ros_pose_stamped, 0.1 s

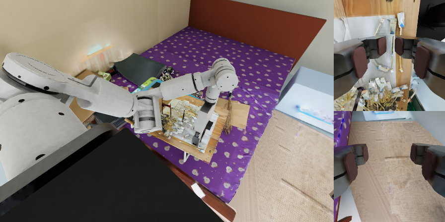R 717 -437 -7, 73 -3 -68, -4 -100 0, 101. L 466 232 17, -17 -6 -98, -96 -20 18, 25. Base. Head 45 50. Camera 44 47 798, 46 45 -76, 70 -71 0
right_pose: {position: {x: 0.7169, y: -0.4368, z: -0.0073}, orientation: {x: 0.916, y: -0.018, z: 0.401, w: 0.006}}
right_gripper: {position: 0.1010}
left_pose: {position: {x: 0.4664, y: 0.2315, z: 0.0169}, orientation: {x: 0.774, y: -0.628, z: -0.047, w: 0.075}}
left_gripper: {position: 0.0249}
base: {forward: 0.0000, left: 0.0000, turn_left: 0.000}
head: {pan: 0.779, tilt: 0.869}

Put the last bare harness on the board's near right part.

right_pose: {position: {x: 0.7168, y: -0.4370, z: -0.0074}, orientation: {x: 0.916, y: -0.018, z: 0.400, w: 0.006}}
left_pose: {position: {x: 0.4645, y: 0.2322, z: 0.0196}, orientation: {x: 0.772, y: -0.629, z: -0.049, w: 0.076}}
left_gripper: {position: 0.0376}
head: {pan: 0.776, tilt: 0.870}
